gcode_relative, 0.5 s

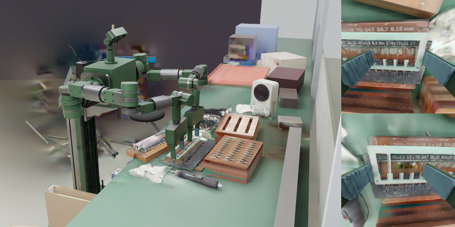R 430 -165 56, 1 8 -100, 9 99 8, 86. L 450 29 56, 0 -7 -100, 10 99 -7, 86. Camera 954 -1671 832, -33 88 -34, 94 35 0

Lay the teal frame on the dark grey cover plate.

T1 G91 G1 X29.1 Y-2.4 Z-6.5
T2 G91 G1 X29.7 Y-2.9 Z-6.4
